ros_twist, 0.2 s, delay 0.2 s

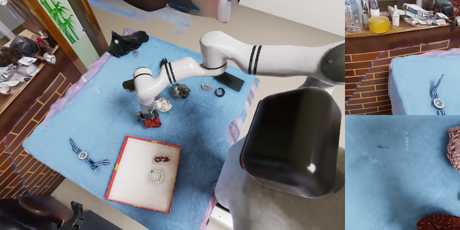R 427 -84 47, 10 1 -99, -62 -78 -7, 63. L 427 332 231, 79 -20 -57, -24 -97 1, 64. Camera 198 121 756, 18 -36 -92, -89 -46 0

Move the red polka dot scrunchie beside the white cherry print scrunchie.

right_twist: {linear: {x: -0.001, y: 0.000, z: -0.001}, angular: {x: 0.01, y: 0.01, z: -0.02}}
right_gripper: {position: 0.058}
left_twist: {linear: {x: 0.000, y: 0.000, z: 0.000}, angular: {x: 0.00, y: 0.00, z: 0.00}}
left_gripper: {position: 0.064}
